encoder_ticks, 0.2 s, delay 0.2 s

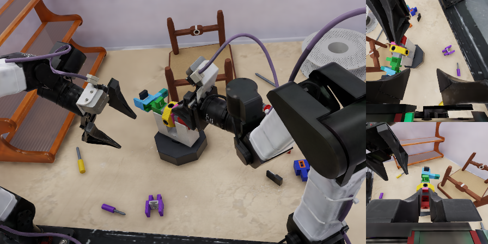R joints 33 87 23 65 -28 -1, 286 -22 161, 48 88 0, 88 -48 2, 17. L joints -20 79 57 -48 55 84, 224 97 152, -12 -83 -55, -93 29 -23, 77. Camera -250 -196 701, 65 21 -73, 14 -98 -16
2425,3041,2314,2784,1728,2039,17,1820,2947,2691,1497,2669,3006,77

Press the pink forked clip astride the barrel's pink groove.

2425,3044,2312,2783,1728,2041,34,1820,2947,2691,1497,2669,3006,77
